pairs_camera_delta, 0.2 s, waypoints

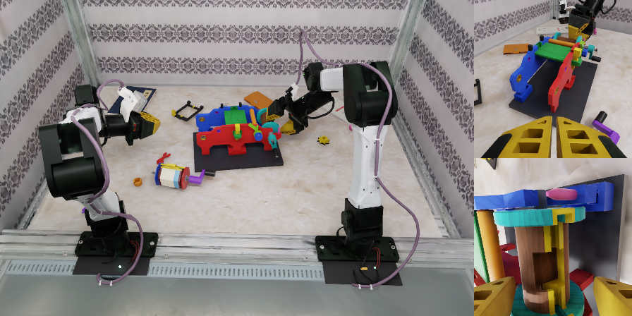R 121 -107 1171, -71 42 56, 70 51 51, 58. L -221 -94 1019, 83 -11 54, 49 60 -63, 0. Camera 820, 0 -73 -69

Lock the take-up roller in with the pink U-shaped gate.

R: position x=+11 y=-19 z=-11 rotation rx=+4.1 ry=+1.0 rz=-0.4 grip=+1 | L: position x=+0 y=+0 z=+0
